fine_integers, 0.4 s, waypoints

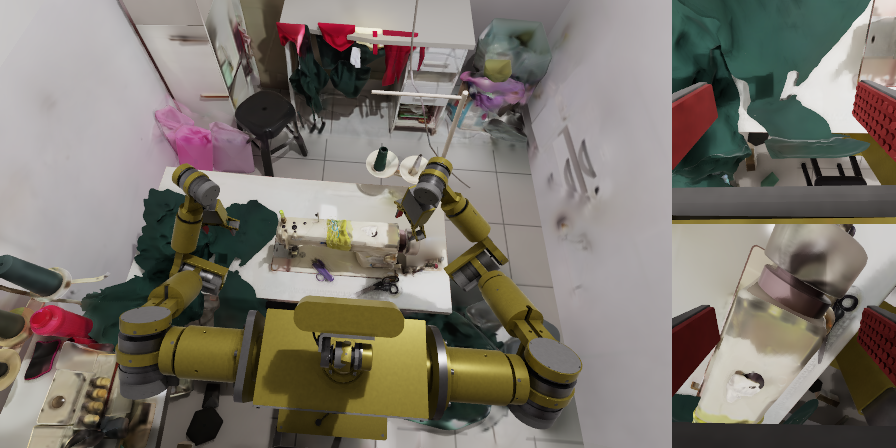R 456 -187 263, -2 5 -100, -88 -47 -1, 83. L 405 435 225, -2 2 -100, 2 -100 -2, 83. Camera -40 21 1326, 42 2 -91, 8 -100 1
45580,-18740,26340,-26675,15946,694,8300,40527,43453,22499,-31256,-329,261,8300

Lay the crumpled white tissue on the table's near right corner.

44633,-12328,27492,-22799,21505,317,8300,40528,43452,22501,-31269,-320,268,8300
